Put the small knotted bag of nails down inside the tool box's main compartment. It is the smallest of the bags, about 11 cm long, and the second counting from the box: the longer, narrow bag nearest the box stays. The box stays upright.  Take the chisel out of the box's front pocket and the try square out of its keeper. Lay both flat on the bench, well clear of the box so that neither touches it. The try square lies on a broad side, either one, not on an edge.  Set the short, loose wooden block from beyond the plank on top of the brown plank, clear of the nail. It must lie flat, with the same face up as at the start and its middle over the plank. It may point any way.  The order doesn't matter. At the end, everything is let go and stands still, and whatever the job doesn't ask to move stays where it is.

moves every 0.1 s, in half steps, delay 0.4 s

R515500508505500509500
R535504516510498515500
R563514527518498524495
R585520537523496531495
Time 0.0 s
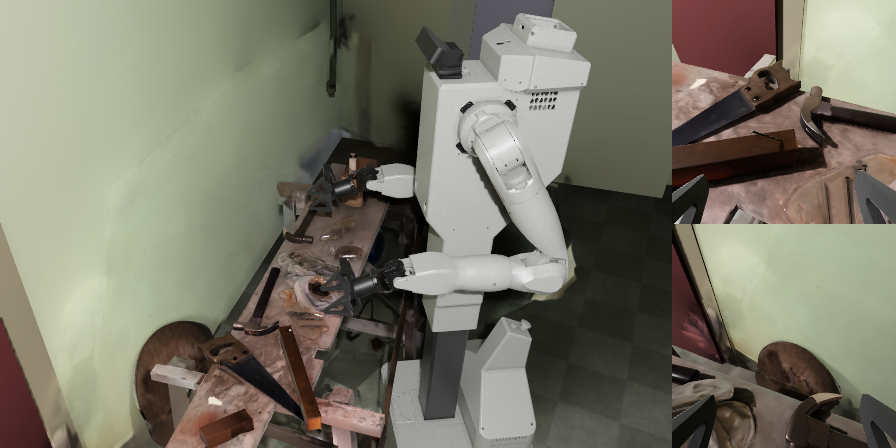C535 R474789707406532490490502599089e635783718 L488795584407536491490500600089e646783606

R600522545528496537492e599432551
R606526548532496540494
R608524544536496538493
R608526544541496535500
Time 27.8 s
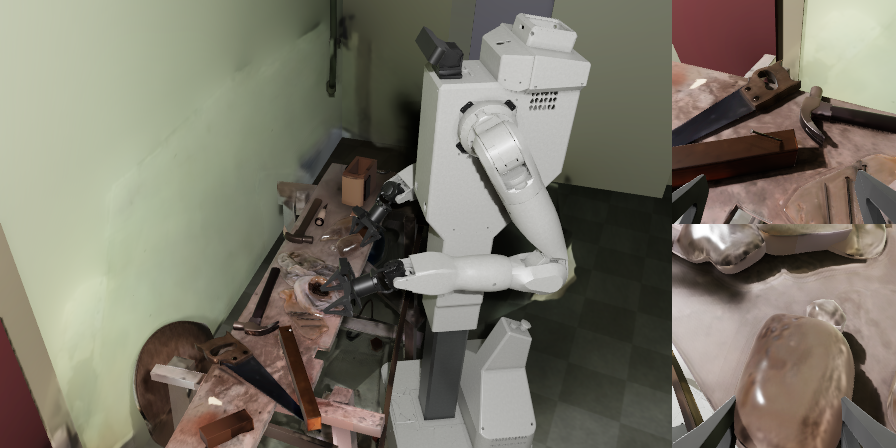C535 R514824696444575464437489577058e640765763 L488795584407536491490500600089e646783606

R476418578546424465490e247372684
R476398610554422462490e236328689
R477380640561420458490e229286686
R477356677569420457490e235238683
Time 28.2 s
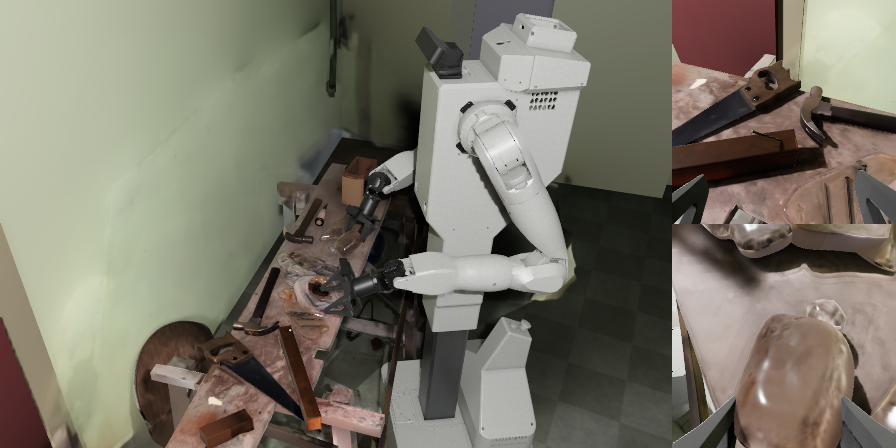C535 R512822697460583461421490561058e624763778 L488795584407536491490500600089e646783606

R477334713579418456490e248198674
R480314745585418455490e269164662
R480294775593418454490e293136649
R485278808601416455490e321104634
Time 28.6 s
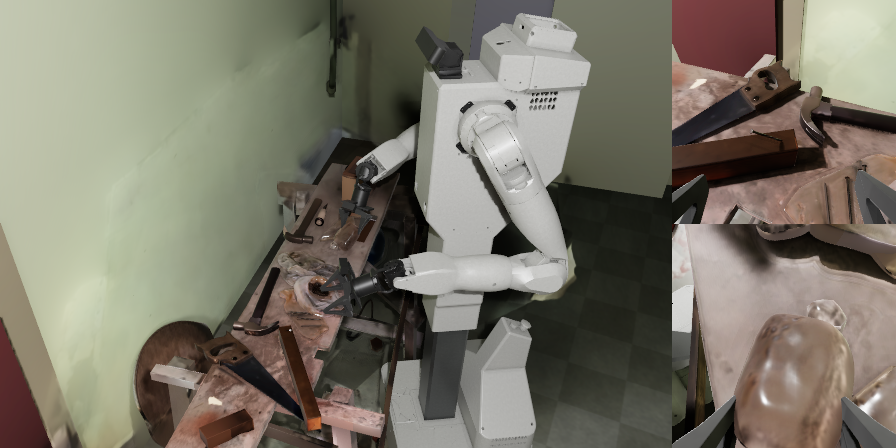C535 R511817701476590463410493542058e605755792 L488795584407536491490500600089e646783606

R487260843609414455490e348068618
R498250888615406456490e376004601
R501262884613414460490e402024592
R504270879609420461490e423044582
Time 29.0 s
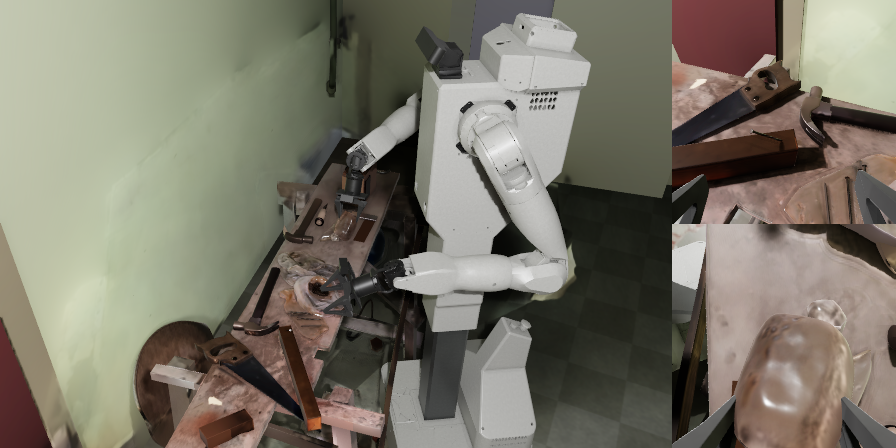C535 R509810708487595471403494523058e589742803 L488795584407536491490500600089e646783606

R504280875605428463490e444064574
R505288865600434465490e460086568
R508298855596442468490e475106562
R516286896604430469490e493046546
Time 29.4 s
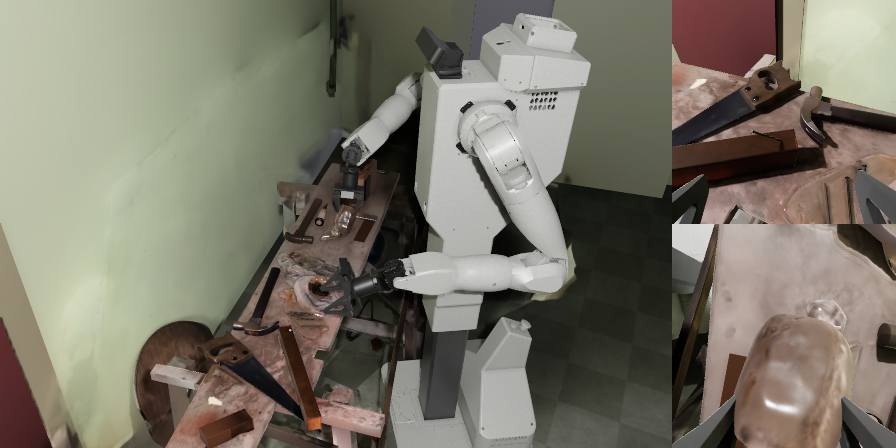C535 R508805710493597477401495510058e577732808 L488795584407536491490500600089e646783606

R517296884600436470490e504066541
R531316888599430474490e512052523
R556342862594426470490e512064503
R563348845590414471490e512068479
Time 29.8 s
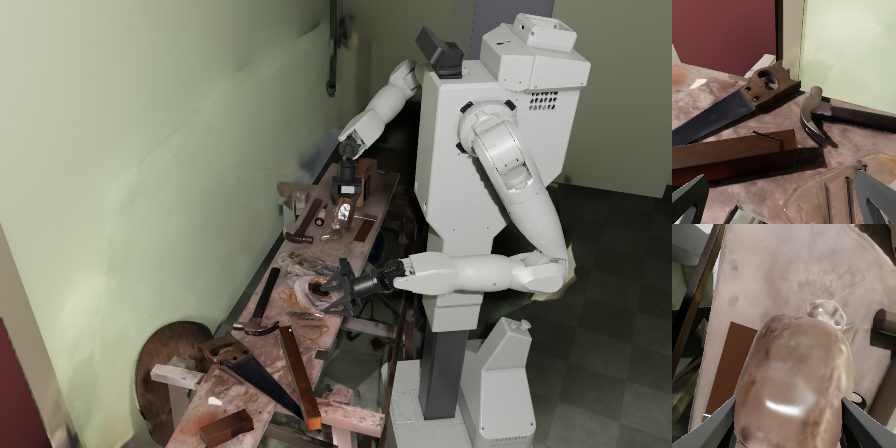C535 R507799716497599484400497499058e571721811 L488795584407536491490500600089e646783606

R553346826583410477490e514088465
R553356830578400484490e526090446
R552366805572404486490e529126439
R567384811568394489490e541132422
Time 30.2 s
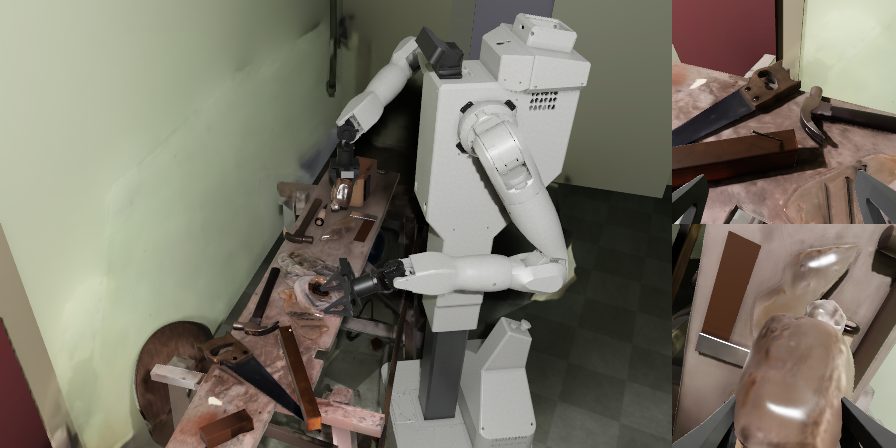C535 R507793739499600500400499491058e572698816 L488795584407536491490500600089e646783606

R568396781560402488490e543172422
R575410772551400491490e549196415
R580426762543400493490e552220411
R583436734535408492490e549256415
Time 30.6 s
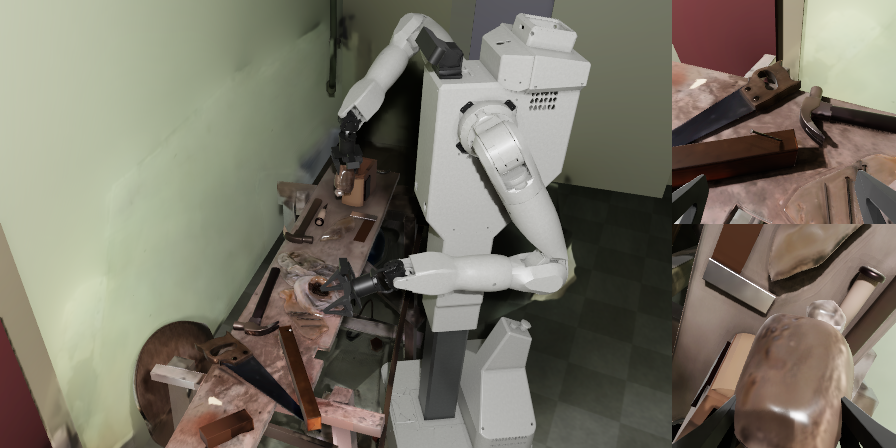C535 R508788754498599511403501477058e572679817 L488795584407536491490500600089e646783606

R587448704527418491490e545292422
R579454663521436488490e538334432
R567462622515454488490e530374445
R554470582511470489490e522414460
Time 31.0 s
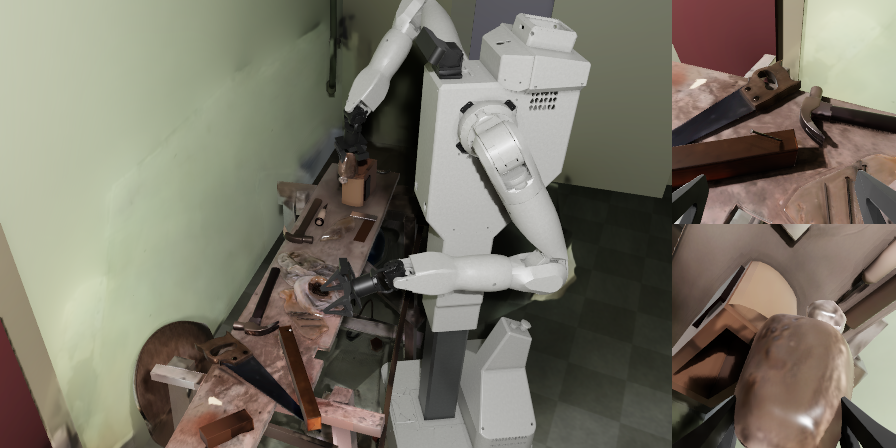C535 R511784775490596525413503451058e575655813 L488795584407536491490500600089e646783606

R534480544507486493490e513454477
R513492509500496496490
R507504491
R511504493
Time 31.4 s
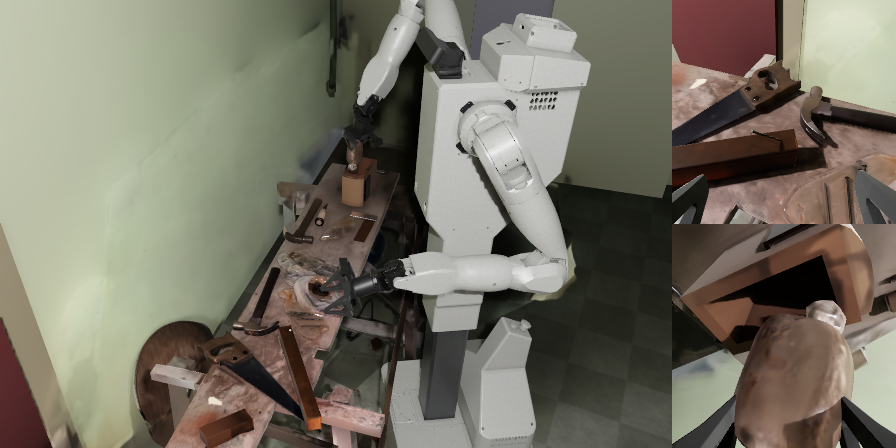C535 R519780792485594530428510432058e578639807 L488795584407536491490500600089e646783606

R511504493
R511504491
R509504495
R506502499
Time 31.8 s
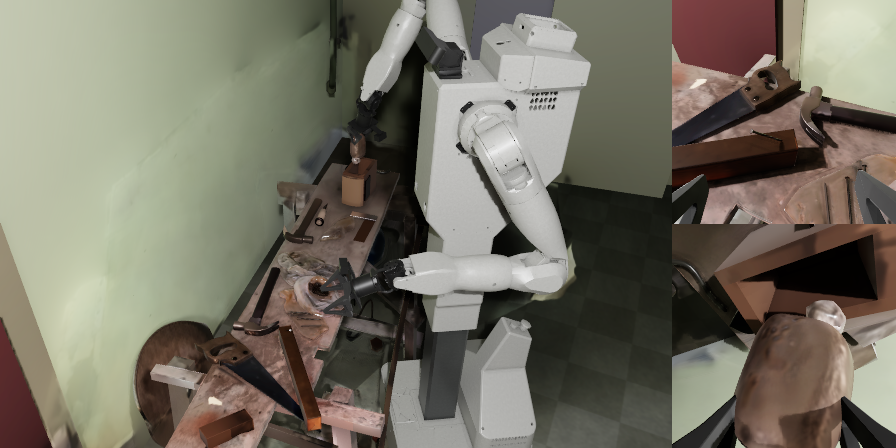C535 R520778797484594532430512430058e579633804 L488795584407536491490500600089e646783606

R506502499
hold
hold
hold
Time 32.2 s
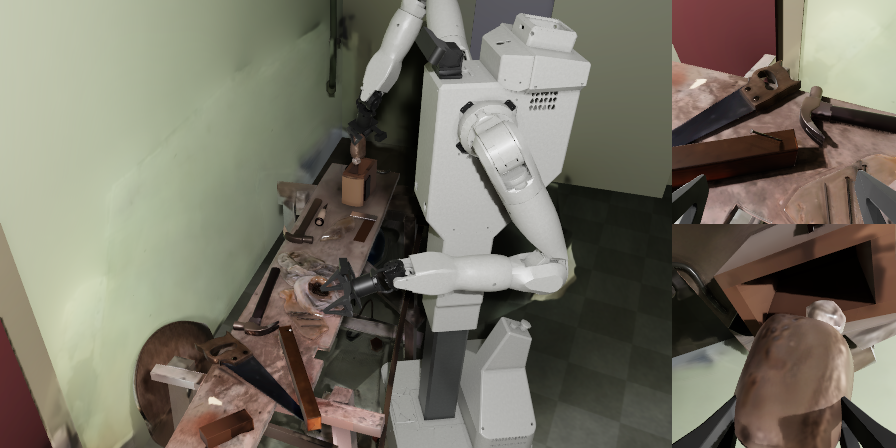C535 R520778796485594531431512429058e579634804 L488795584407536491490500600089e646783606

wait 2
R504500498508500501490
R506500497518502502490
R509506491526502505490
R513512487530502505490
R517530488526500501490
R515546488520496498490
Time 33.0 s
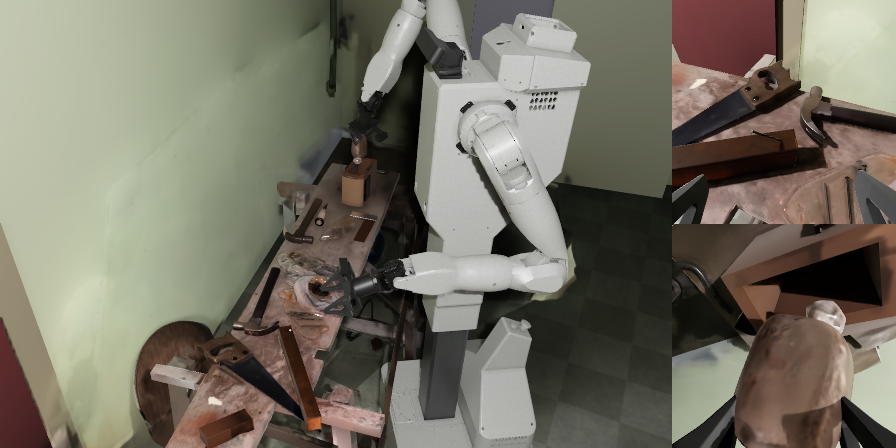C535 R521778797486593535430516430058e579635805 L488795584407536491490500600089e646783606

R509568493507488495490
R504584500495484491490
R497586508491484489490
R493582507491484491490
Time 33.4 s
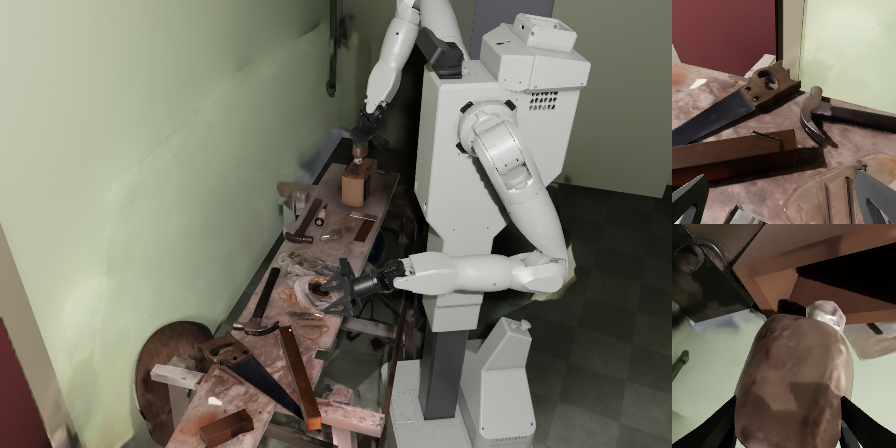C535 R523781795483582554430528435058e572644808 L488795584407536491490500600089e646783606

R492572503493486493490
R498562504495490493490
R502546500496496496490
R500534500
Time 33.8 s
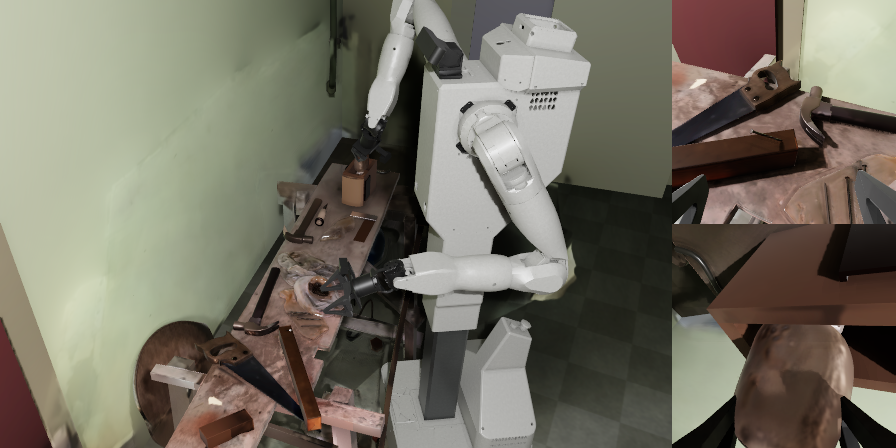C535 R523795795483585550438530427058e568656812 L488795584407536491490500600089e646783606

R498518500
R498506502
hold
R498500504
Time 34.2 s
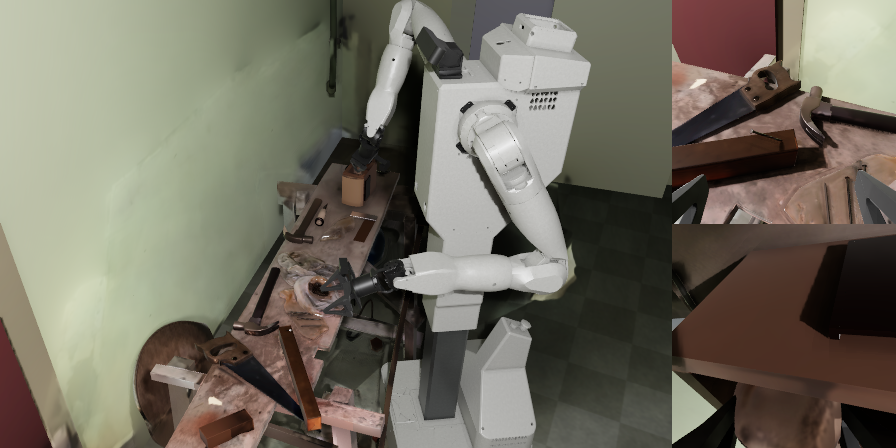C535 R523806795483587545444529423058e569665815 L488795584407536491490500600089e646783606

R498500504
R498500504
R498500504
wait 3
R500500500500498500519
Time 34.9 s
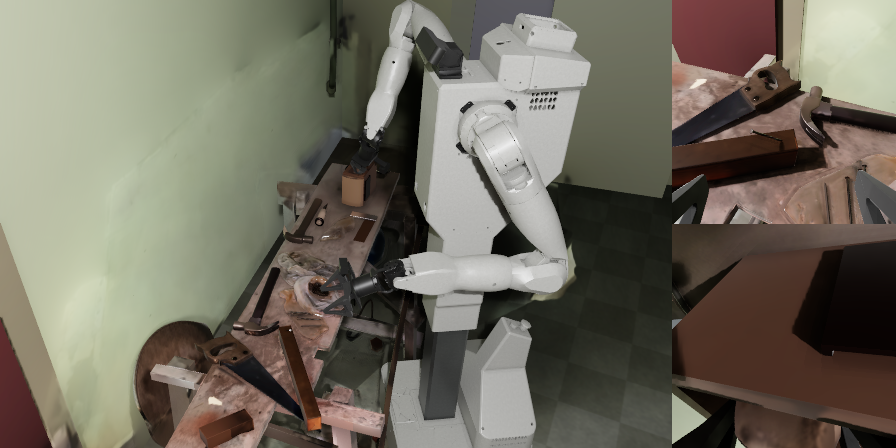C535 R522807795483587545444529423058e569668815 L488795584407536491490500600089e646783606

R500500500500498500519
R500500500500500500517
hold
hold
hold
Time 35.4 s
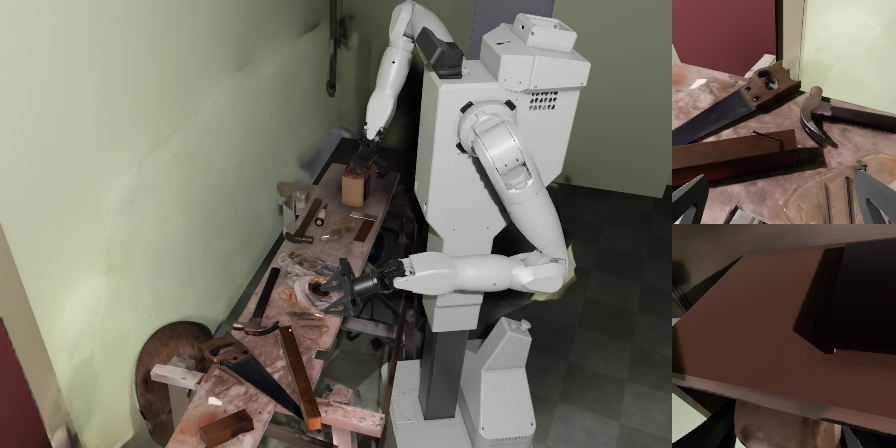C535 R522807795482587546444529422065e569668815 L488795584407536491490500600089e646783606

hold
R503480494
R505460488
R506428483
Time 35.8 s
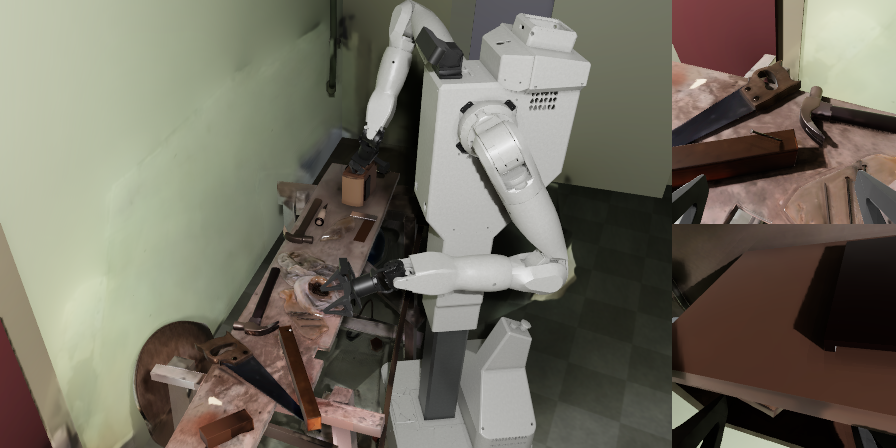C535 R522807795482587546444529422075e569667815 L488795584407536491490500600089e646783606

R502408478
R498402482
R498408486
R501432490
R503452492
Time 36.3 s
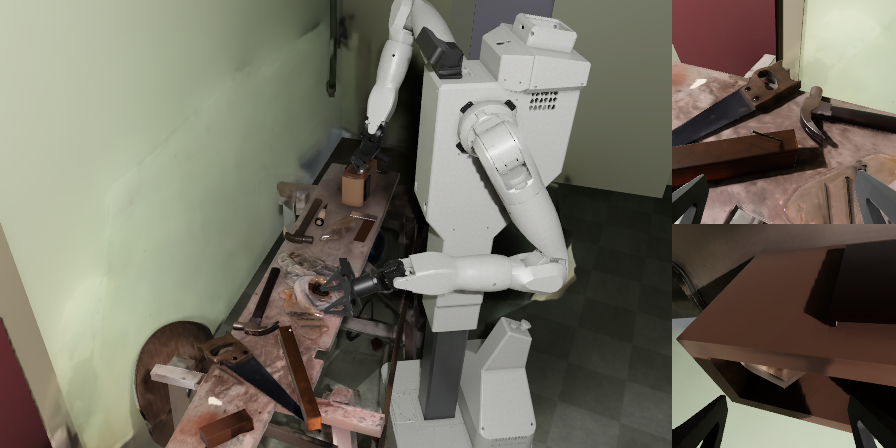C535 R524799793484587546444530423075e568658812 L488795584407536491490500600089e646783606

R501478494
R502494496
R502500496
R504500496
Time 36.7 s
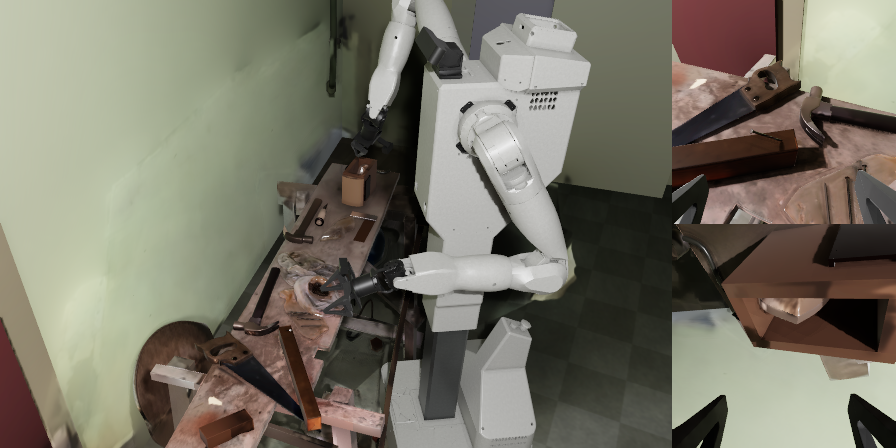C535 R523782791482587547444530423075e569641806 L488795584407536491490500600089e646783606

R504500496
hold
hold
hold
hold
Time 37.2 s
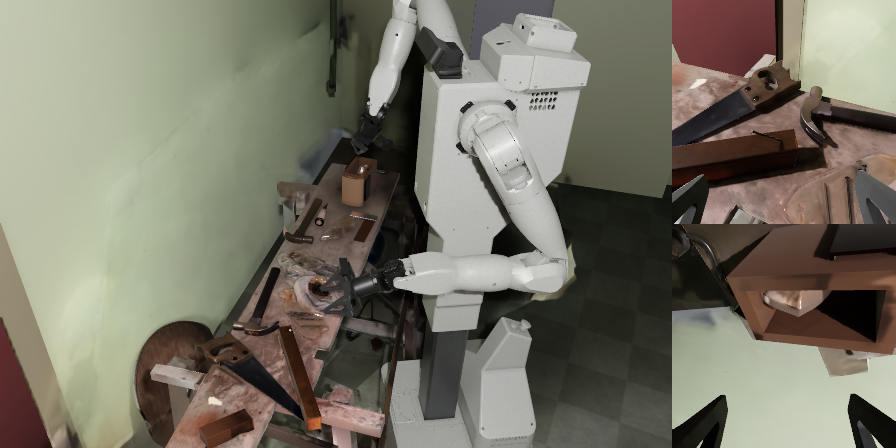C535 R524781790482587547444530423075e569639805 L488795584407536491490500600089e646783606

L486500480500498498500
L470502463502496496500
L445502432503490492500
L427500414503488490500
L415502396503486490494
L410506386503484488494
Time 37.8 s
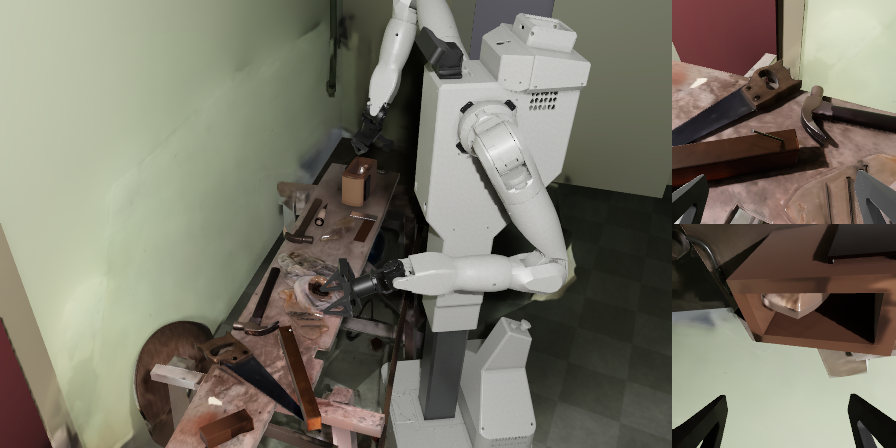C535 R524781790482587546444530423075e569639805 L487796581408538490489499599089e642785605

L412516380504482484494
L413522376506480485500e368514452
L412528368506478483500e365506447
L414532362506478481500e361496445
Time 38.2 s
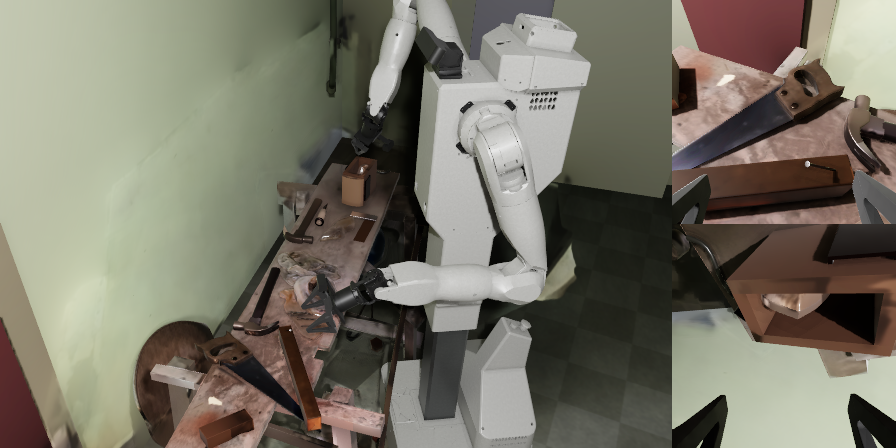C535 R524781790482587546444530423075e569639805 L475798565412545484481498598085e626790601

L417536358506476479500e359488447
L417542356506474479500e355478444
L424540367506476481495e367474447
L431536378506478483495e377468449
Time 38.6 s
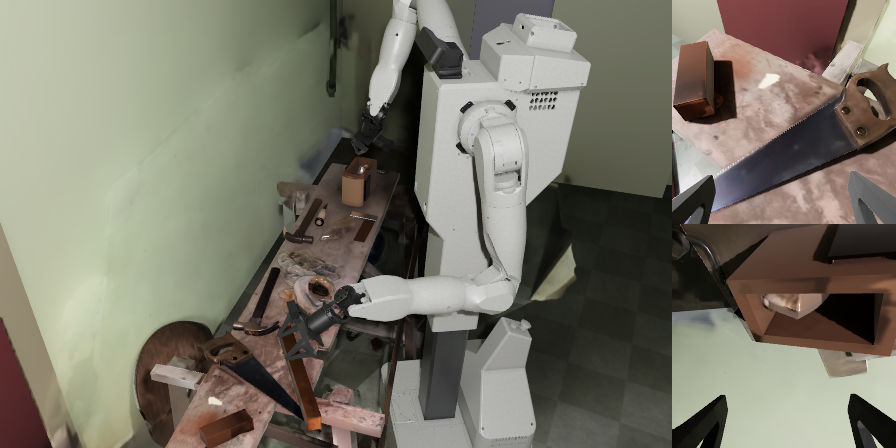C535 R524781790482587546444530423075e569639805 L461804544420555475469497595081e605792594

L448524406505484487500e406470458
L463512436503490490500e435476467
L481498470
L495500491
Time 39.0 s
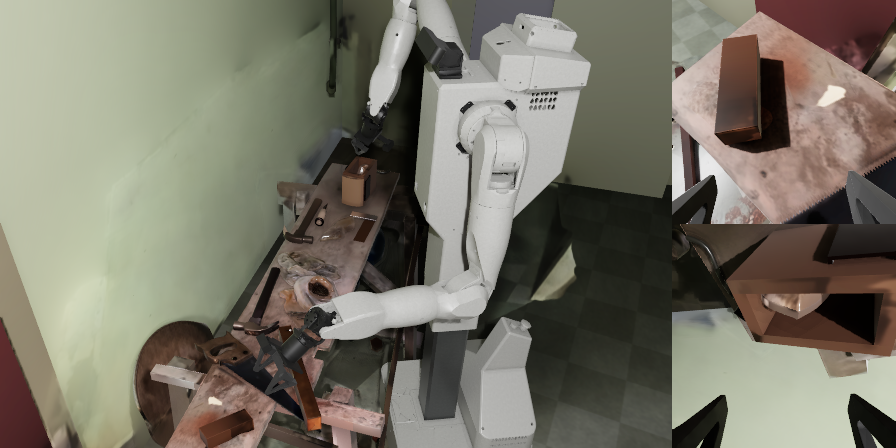C535 R524781790482587546444530423075e569639805 L449813522432565467456499590077e584789586

L502504500
L502504500
hold
hold
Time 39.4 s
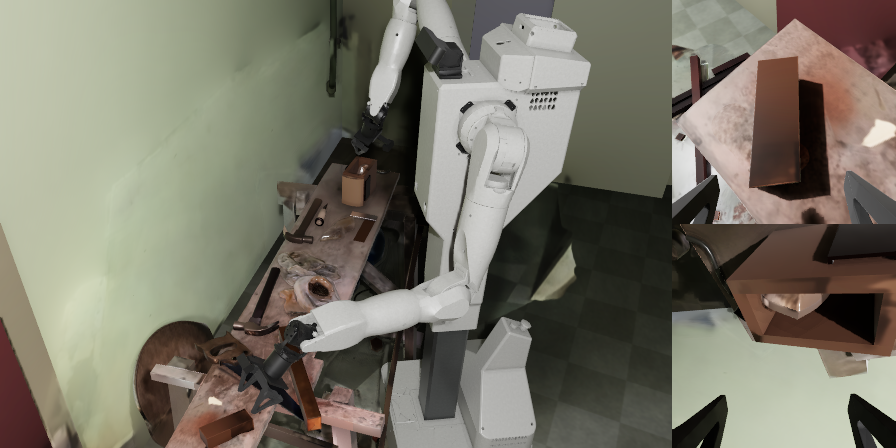C535 R524781790482587546444530423075e569639805 L442814510437569464450500587076e572785580

hold
L491516491
L480530484
L465546470
L450546462500502502500
L450536464
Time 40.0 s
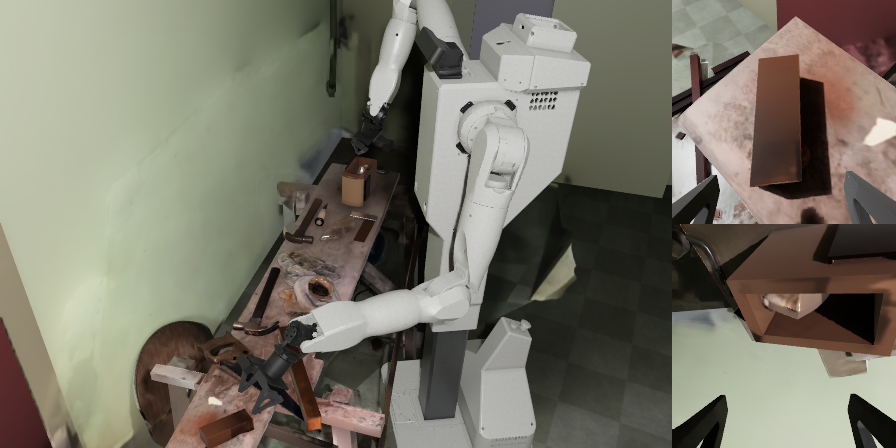C535 R524781790482587546444530423075e569639805 L443815510438570464450500587076e571785580

L457526467
L468518476
L473510485
L485502490498500502460
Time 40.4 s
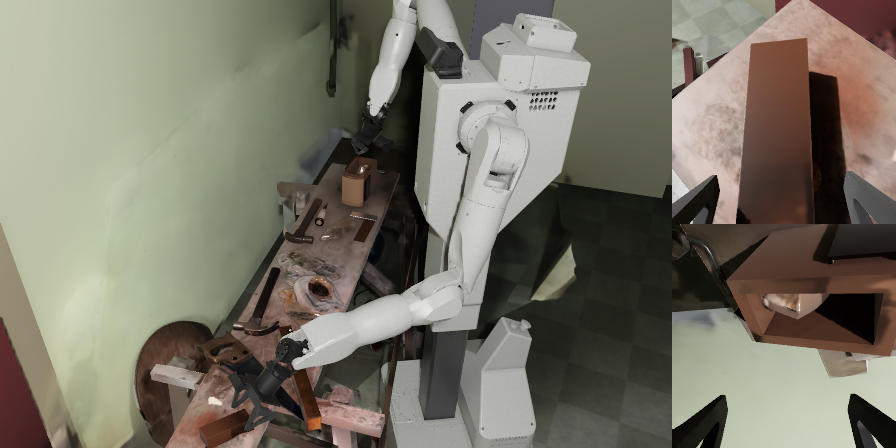C535 R524781790482587546444530423075e569639805 L436828505439571466450499587076e565782576

L495496493498500502460e499496488
L496494496498500502460e503498488
L499494494500502502460
L499494494498500500460
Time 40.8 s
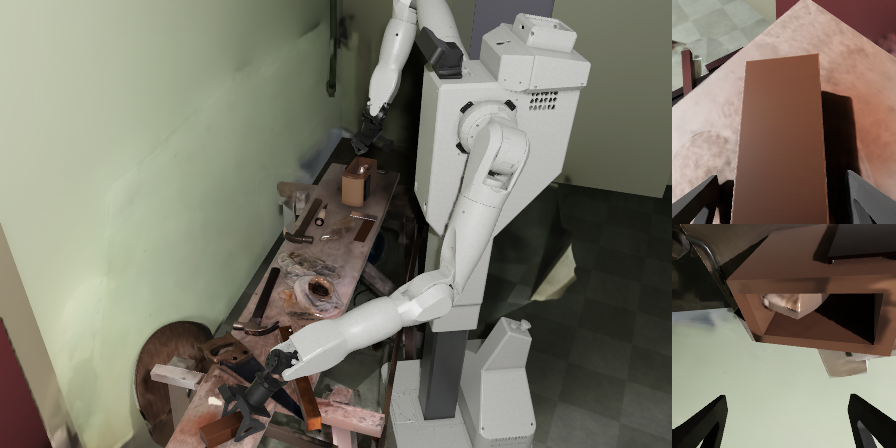C535 R524781790482587546444530423075e569639805 L431831503439571465450499587069e559778574

L501494492498500500460
L498496498
hold
hold
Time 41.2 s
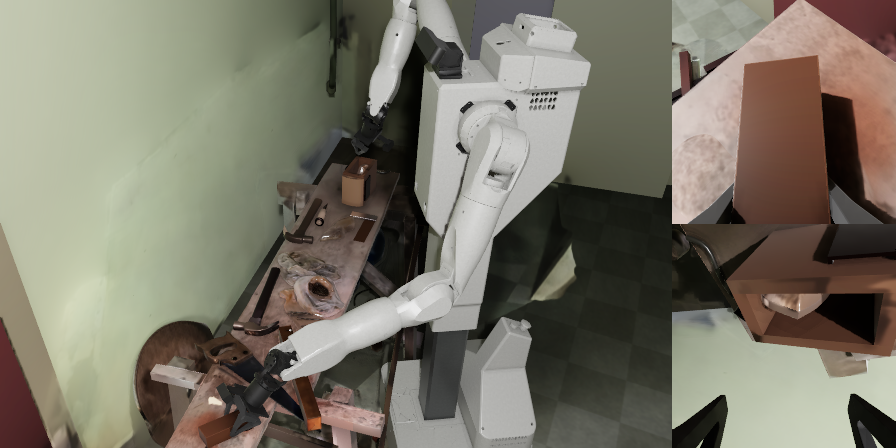C535 R524781790482587546444530423075e569639805 L430831503438571466451499587042e559778573

hold
hold
hold
L500478500
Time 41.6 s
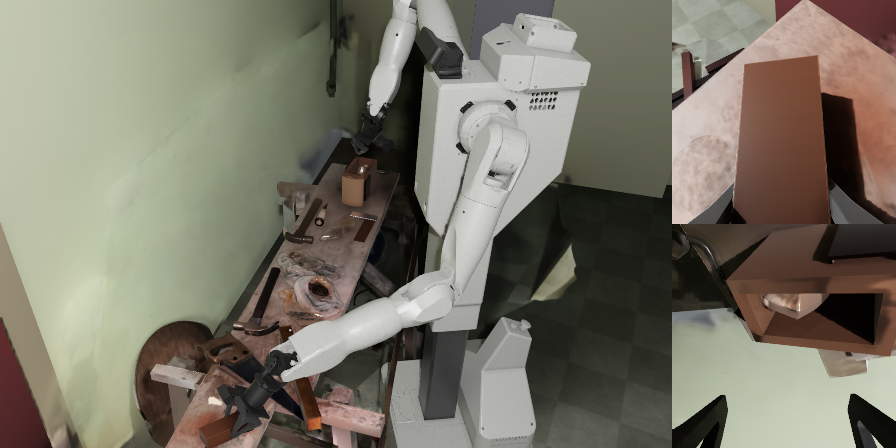C535 R524781790482587546444530423075e569639805 L431831502438571465451500587042e559778572

L500456500
L512430521
L526416537
L553438572500502504490
L575474605
L591500626504506498490e610550564
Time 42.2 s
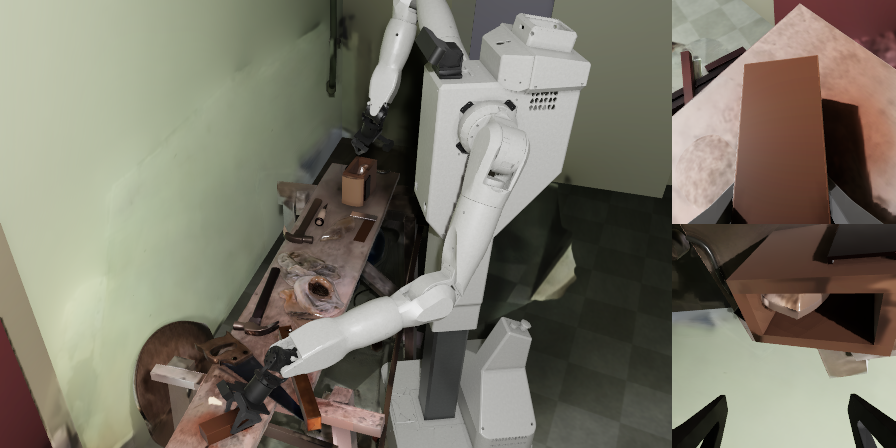C535 R524781790482587546444530423075e569639805 L431826503439572466451500587042e561779573

L593506631504506498490e612542564
L594496621502506498490
L592488615
L587484608500504502490
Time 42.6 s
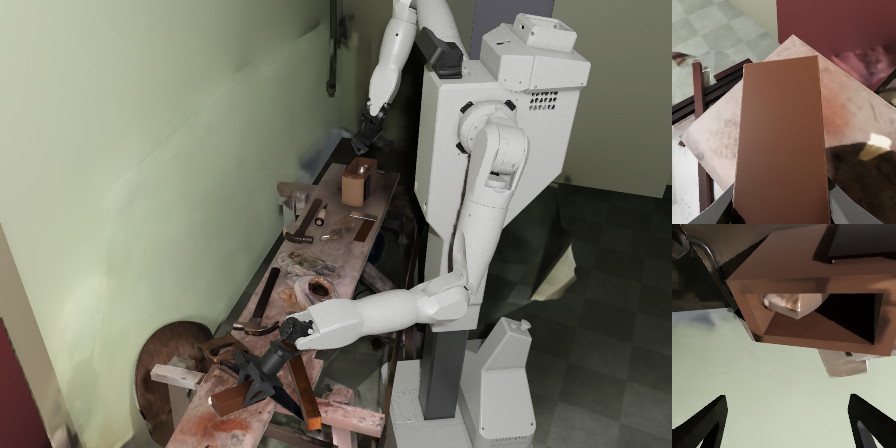C535 R524781790482587546444530423075e569639805 L441811513437568464451501587042e573785579

L583492609e607508530
L565516587e591502512
L549536552500504498490
L525540509
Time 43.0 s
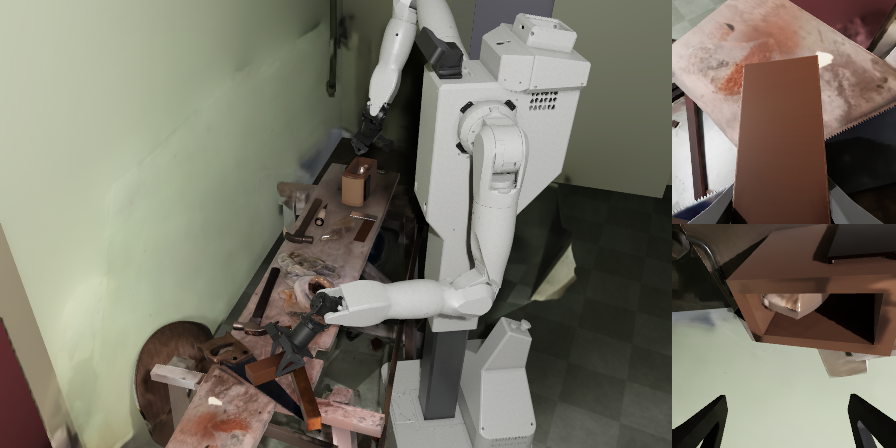C535 R524781790482587546444530423075e569639805 L459810536437570467454501589042e593791591

L508534499
L498524498
L500520500e511496475
L500510502e509496475
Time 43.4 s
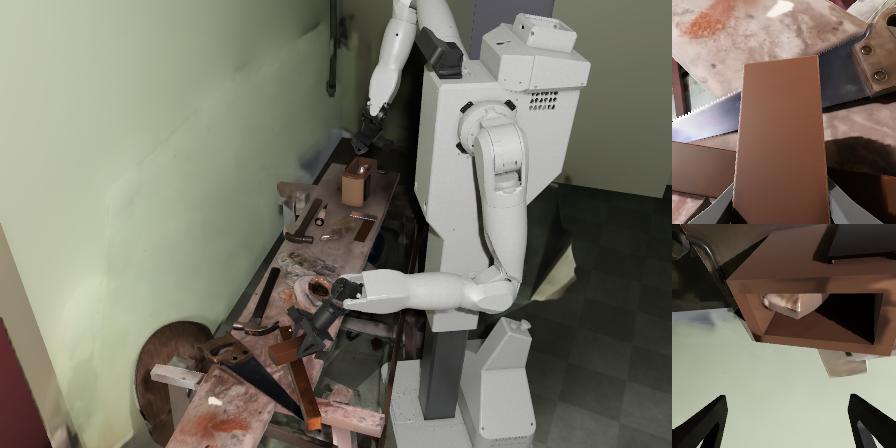C535 R524781790482587546444530423075e569639805 L471814553436571470457499590042e609792596

L500502496
L501498492
hold
hold
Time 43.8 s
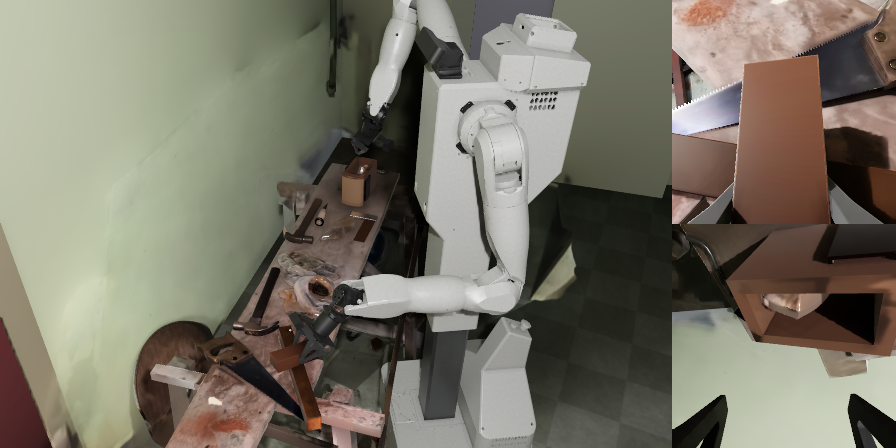C535 R524781790482587546444530423075e569639805 L471819553436571470457499590042e611792594

hold
L500500500500498502524
L500500500500498502524
L500500500500500500521
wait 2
